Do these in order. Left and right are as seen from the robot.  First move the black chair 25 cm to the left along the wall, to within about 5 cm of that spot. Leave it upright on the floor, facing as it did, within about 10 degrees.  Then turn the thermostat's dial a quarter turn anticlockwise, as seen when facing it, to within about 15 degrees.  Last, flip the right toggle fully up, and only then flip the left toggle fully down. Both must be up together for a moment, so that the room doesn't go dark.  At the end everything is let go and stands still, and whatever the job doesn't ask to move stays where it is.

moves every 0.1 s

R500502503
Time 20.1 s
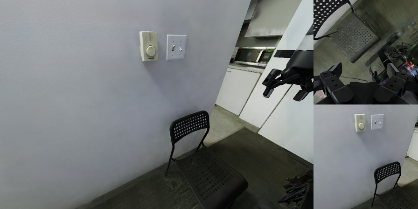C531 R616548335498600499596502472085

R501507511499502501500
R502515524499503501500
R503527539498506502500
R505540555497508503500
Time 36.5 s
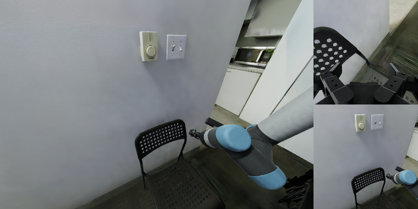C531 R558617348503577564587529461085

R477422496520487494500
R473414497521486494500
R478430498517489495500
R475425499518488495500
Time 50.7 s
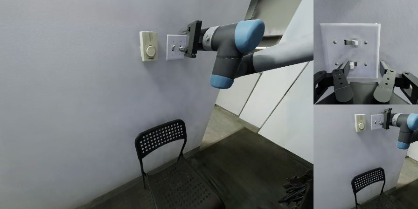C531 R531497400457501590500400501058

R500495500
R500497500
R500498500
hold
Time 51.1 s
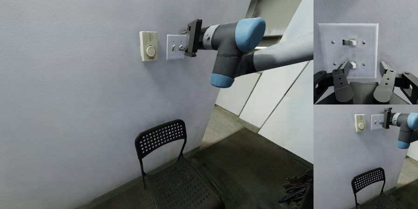C531 R531496400457501590500400501058

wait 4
R497505499
R494510497
R493514495
R488517494
R485518493
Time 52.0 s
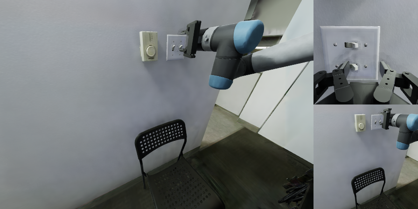C531 R530498399457500590500400500058

R482518492
R481518492
R480517492
R479517492
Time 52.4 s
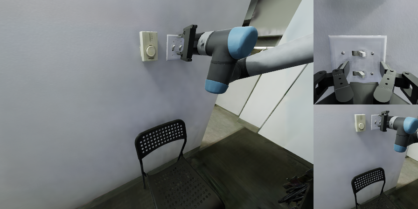C531 R525501397457500590500400500058

R481517494
R482517495
R487517497
R491517499
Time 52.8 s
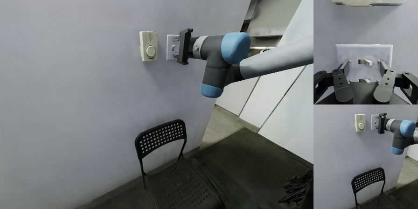C531 R522505396457500590500400500058

R495516499
R497516499
R498517498
R499518498
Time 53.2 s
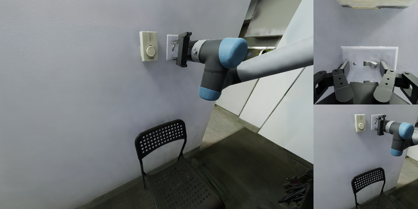C531 R521507396457500590500400500058

R499519498
R499519499
R499518499
R499517500
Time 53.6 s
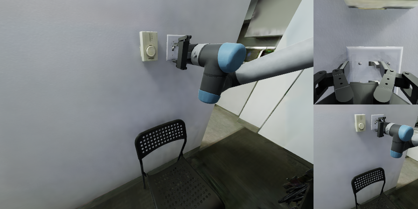C531 R521510396457500590500400500058

R499514500
R499512500
R499509500
R499508499
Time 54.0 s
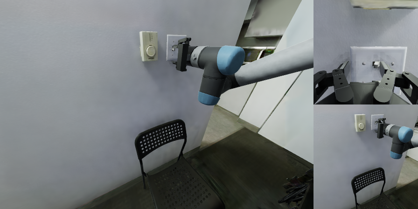C531 R521512396457500590500400500058

R502498493500500500512
R505489487500500500512
R511472474500500500527
R517455462500500500527
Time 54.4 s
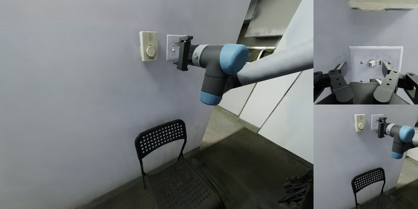C531 R522509393457500590500400500068

R521444454500500500519
R523438449500500500515
R519451460500500500505
R513467471
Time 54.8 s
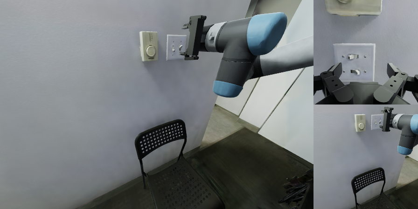C531 R527496382457500590500400500085

R508481483
R504491491
R502496495
R501499498
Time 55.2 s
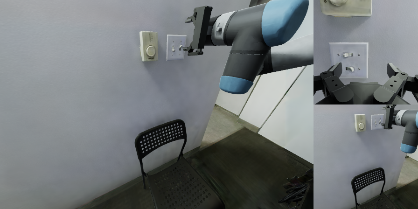C531 R528492379457500590500400500085

R500500499
hold
hold
hold
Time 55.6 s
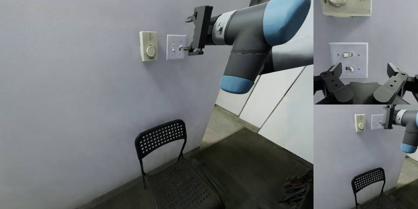C531 R528492379457500590500400500085

hold
hold
hold
hold
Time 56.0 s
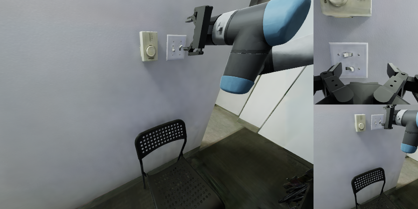C531 R528492379457500590500400500085

hold
hold
hold
hold
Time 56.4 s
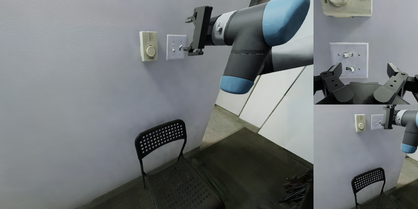C531 R528493379457500590500400500085

done
